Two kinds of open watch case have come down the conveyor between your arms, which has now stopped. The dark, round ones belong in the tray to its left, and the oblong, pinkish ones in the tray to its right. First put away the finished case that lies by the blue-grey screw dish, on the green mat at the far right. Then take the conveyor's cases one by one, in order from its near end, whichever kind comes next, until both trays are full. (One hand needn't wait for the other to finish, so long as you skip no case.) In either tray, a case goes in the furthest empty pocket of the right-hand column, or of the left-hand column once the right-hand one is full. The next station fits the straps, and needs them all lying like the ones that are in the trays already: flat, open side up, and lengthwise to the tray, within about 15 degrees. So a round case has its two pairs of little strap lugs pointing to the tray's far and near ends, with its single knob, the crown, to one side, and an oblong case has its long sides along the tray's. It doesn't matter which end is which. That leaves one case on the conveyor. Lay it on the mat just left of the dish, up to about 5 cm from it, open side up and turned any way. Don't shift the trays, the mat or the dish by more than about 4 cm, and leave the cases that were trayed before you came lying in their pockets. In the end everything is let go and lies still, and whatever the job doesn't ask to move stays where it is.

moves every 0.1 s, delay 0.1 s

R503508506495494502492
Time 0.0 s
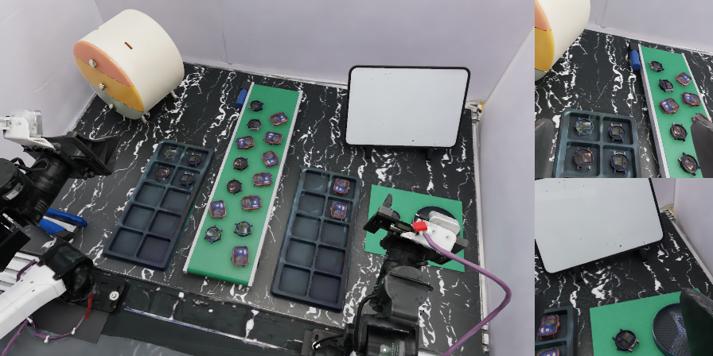C556 R565656342541484590591507460090 L419648375529495596590469471090

R505516511490488503492
R509531522480477505485
R500541533473462507491
R488547546466447506485
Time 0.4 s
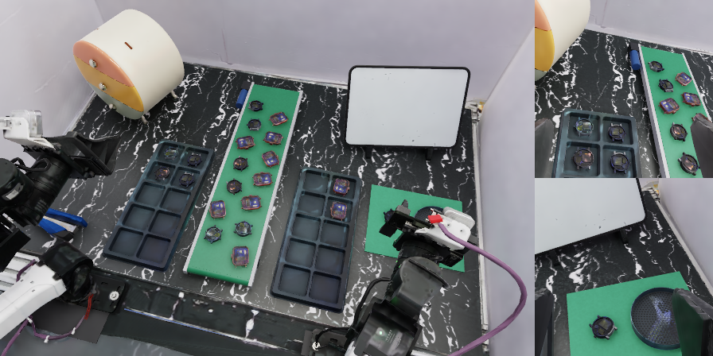C556 R573664343542499591591505458077 L419648375529495596590469471090

R485542550465439502491
R486536551466436493485
R493539546468439487491
R493540539471443481494
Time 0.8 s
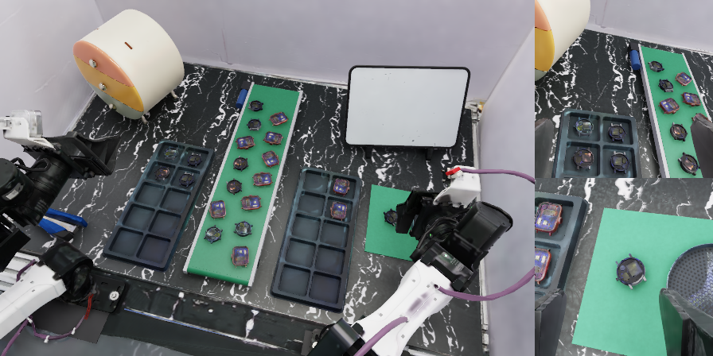C556 R576684358493543590599511503060 L419648375529495596590469471090

R494539533473448478500
R496535522478458479500
R499532514481467481500
R500527502487479486500
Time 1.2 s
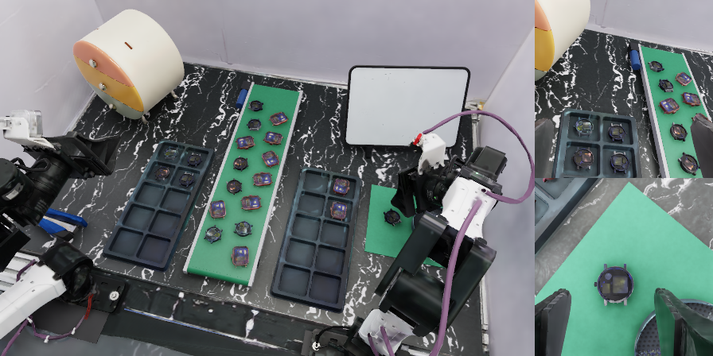C556 R575695372464566566589504545057 L419648375529495596590469471090

R501521498493488491500
R500521494496494495500
R498524494498496498500
R495526493498497500500
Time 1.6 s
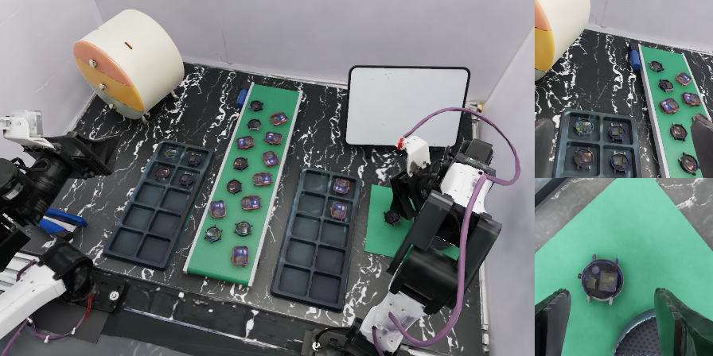C556 R576704373462577552581500559057 L419648375529495596590469471090

R495524494498498501500
R497512498
R499504501
hold
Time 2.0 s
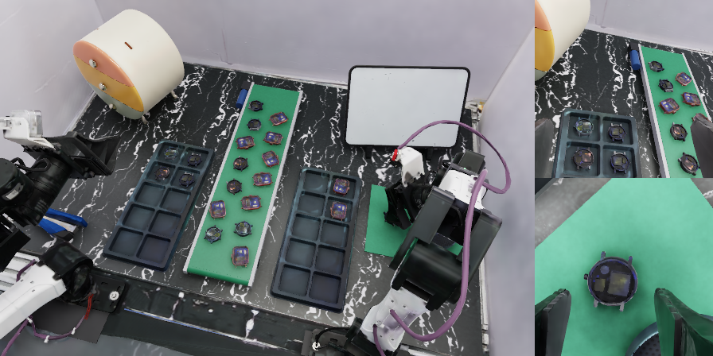C556 R575711370461578549580503559057 L419648375529495596590469471090

hold
R497501499
R497501499
R497501499
